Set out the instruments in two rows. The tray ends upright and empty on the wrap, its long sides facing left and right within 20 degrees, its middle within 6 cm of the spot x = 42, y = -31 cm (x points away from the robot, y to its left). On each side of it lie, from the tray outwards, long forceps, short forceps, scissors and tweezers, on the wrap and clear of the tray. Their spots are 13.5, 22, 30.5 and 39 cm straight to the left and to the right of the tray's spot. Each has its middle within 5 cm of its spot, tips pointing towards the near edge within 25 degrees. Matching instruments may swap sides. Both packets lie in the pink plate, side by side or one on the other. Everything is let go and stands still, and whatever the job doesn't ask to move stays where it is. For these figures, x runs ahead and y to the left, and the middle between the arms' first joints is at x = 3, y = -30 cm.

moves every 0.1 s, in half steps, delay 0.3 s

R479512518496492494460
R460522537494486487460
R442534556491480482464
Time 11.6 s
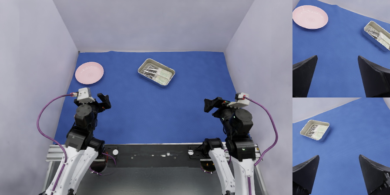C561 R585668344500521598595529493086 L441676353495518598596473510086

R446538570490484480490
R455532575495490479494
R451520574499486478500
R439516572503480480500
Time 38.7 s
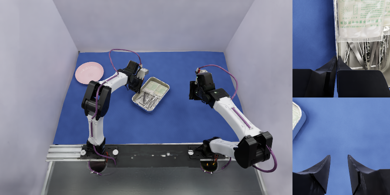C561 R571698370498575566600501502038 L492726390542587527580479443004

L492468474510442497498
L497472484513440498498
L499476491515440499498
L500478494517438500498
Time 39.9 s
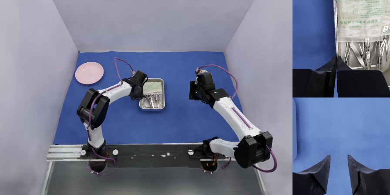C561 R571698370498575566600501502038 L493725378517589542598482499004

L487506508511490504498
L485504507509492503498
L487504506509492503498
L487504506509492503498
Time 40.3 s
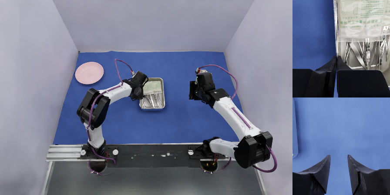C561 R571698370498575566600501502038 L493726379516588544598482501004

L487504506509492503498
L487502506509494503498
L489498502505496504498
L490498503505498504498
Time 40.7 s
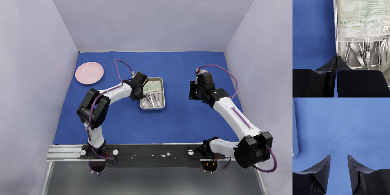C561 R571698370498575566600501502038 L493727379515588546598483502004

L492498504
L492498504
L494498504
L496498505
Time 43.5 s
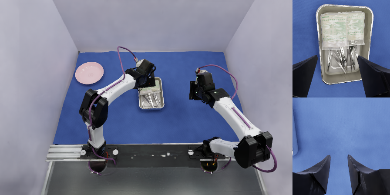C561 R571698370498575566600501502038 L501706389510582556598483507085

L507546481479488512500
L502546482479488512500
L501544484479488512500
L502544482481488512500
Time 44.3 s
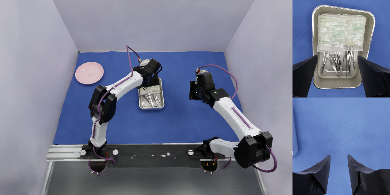C561 R571698370498575566600501502038 L506708393502583556598487516085

L488538475480496510500
L490538475482496511500
L488536475482496509500
L487526476485498507500
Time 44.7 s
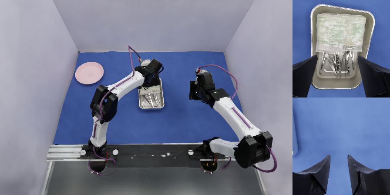C561 R571698370498575566600501502038 L506708393501583555598487517085

L492512480490500505500
L498502489
L502500494
L503500497
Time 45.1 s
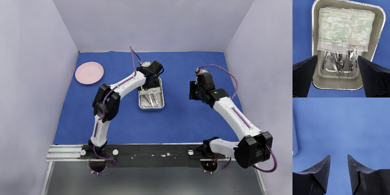C561 R571698370498575566600501502038 L504713390496587550598493520085

L504502499
L503502499
hold
hold
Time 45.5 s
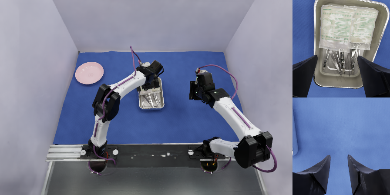C561 R571698370498575566600501502038 L504713390496587549598493519085

hold
L478504507495506502460
L457508515488510504460
L431512523480518508470
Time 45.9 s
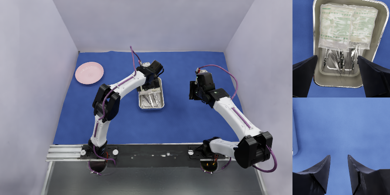C561 R571698370498575566600501502038 L505713389497588548598493519085

L407516529473522510500
L417512526475522510500
L432524514478522509500
L448534503482522509500
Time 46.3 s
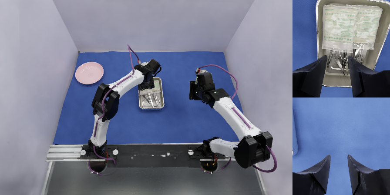C561 R571698370498575566600501502038 L498714392498591542599495515045

L465530496485518506500
L473538493490514503500
L475546493492508504500
L477548494495506502500
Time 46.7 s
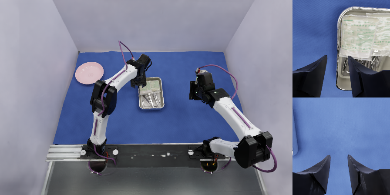C561 R571698370498575566600501502038 L490717395498594535600499508045

L485540501
L489536507
L489534507
L488532504
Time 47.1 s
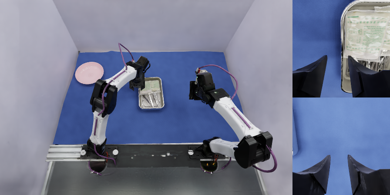C561 R571698370498575566600501502038 L488722393498595532600500505045

L486532504
L486532504
L487534502
L487532502
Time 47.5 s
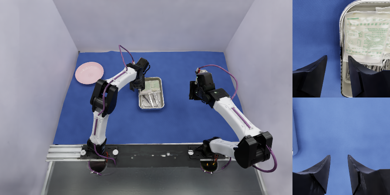C561 R571698370498575566600501502038 L489725394499595532600500505045

L487526502
L487520502
L487518502
L485518499
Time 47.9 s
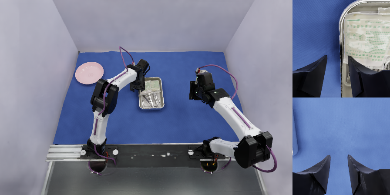C561 R571698370498575566600501502038 L489727394499595532600500504045

L485514499
L490510499
L496504501
hold
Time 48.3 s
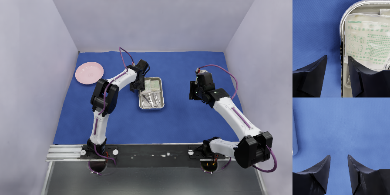C561 R571698370498575566600501502038 L488729394499595532600500504045

hold
hold
hold
L503498499500500500540
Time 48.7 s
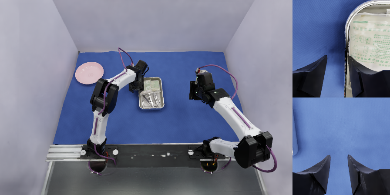C561 R571698370498575566600501502038 L487730394498595532600500504045

L504498499500500500540
L504498499500500500530
L504498499
L504498501
L504496501
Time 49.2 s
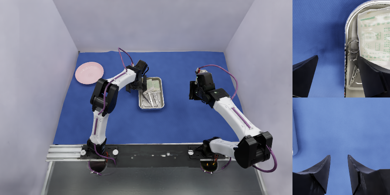C561 R571698370498575566600501502038 L487730394498595532600500504084

L504468501
L503438503
L503404503
L502382501
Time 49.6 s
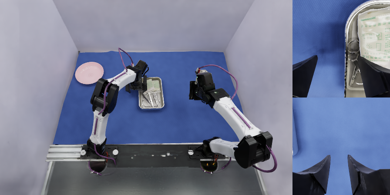C561 R571698370498575566600501502038 L487730394498595531600501504085

L525396496506494494500
L547418493513490487500
L551446488511490487500
L568452494517488481500
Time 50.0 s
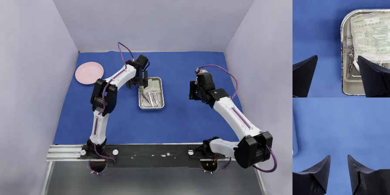C561 R571698370498575566600501502038 L489717397500594534600499504085

L578450508525484477500
L574448517529482476500
L567458521529484476500
L554470523527484478500
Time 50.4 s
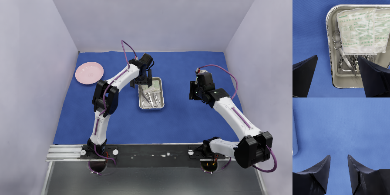C561 R571698370498575566600501502038 L497716395503593536600494507085

L529486521522486484500
L514494515517488489500
L506500515516492491500
L502506511515494493500
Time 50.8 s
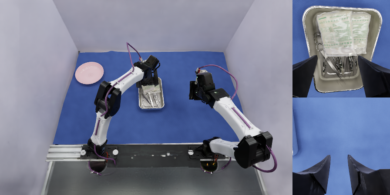C561 R571698370498575566600501502038 L506716396508590543598486510085

L501512511513496492500
L502508513513496492500
L505492516515496493500
L505490516513496492500
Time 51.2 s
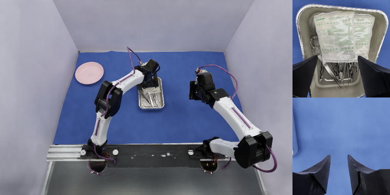C561 R571698370498575566600501502038 L506723396508589544598485512085

L504492514513496494500
L501496511510496495500
L501498509510496497500
L501498511510496497500
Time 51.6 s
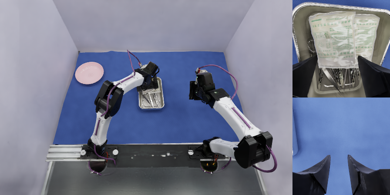C561 R571698370498575566600501502038 L507726396510588546598483511085

L501502511508496496500
L499506508508496496500
L499506508507496498500
L500504506507496498500
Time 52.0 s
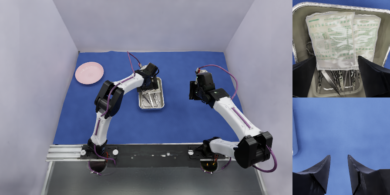C561 R571698370498575566600501502038 L507728397510588547598482511085

L498502506505496498500
L496502505504496499500
L496502505504496499500
L497502503504496499500
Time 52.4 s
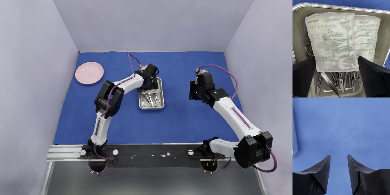C561 R571698370498575566600501502038 L507728397511587548598482511085

L497502503504496499500
L497502501
L496502501
L496502501
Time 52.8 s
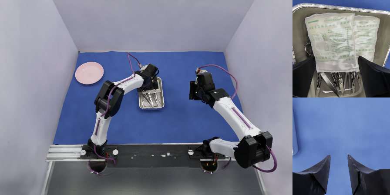C561 R571698370498575566600501502038 L507728398511586549598481511085

L496502499
L497502497
hold
L499502497
